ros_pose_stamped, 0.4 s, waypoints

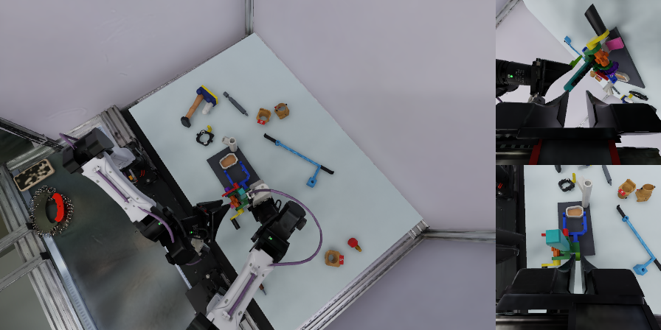R 295 -98 149, 11 85 -52, 99 -12 2, 10. L 190 -66 177, 79 -23 -56, -28 69 -67, 36. Camera 217 -169 955, 15 21 -97, 81 -59 0
right_pose: {position: {x: 0.2948, y: -0.0978, z: 0.1493}, orientation: {x: -0.650, y: -0.581, z: -0.371, w: 0.318}}
right_gripper: {position: 0.0095}
left_pose: {position: {x: 0.1896, y: -0.0656, z: 0.1771}, orientation: {x: -0.288, y: 0.835, z: -0.270, w: 0.383}}
left_gripper: {position: 0.0358}

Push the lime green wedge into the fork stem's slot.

right_pose: {position: {x: 0.2900, y: -0.0961, z: 0.1477}, orientation: {x: -0.649, y: -0.580, z: -0.368, w: 0.327}}
right_gripper: {position: 0.0000}
left_pose: {position: {x: 0.1895, y: -0.0658, z: 0.1770}, orientation: {x: -0.288, y: 0.835, z: -0.270, w: 0.382}}
left_gripper: {position: 0.0363}
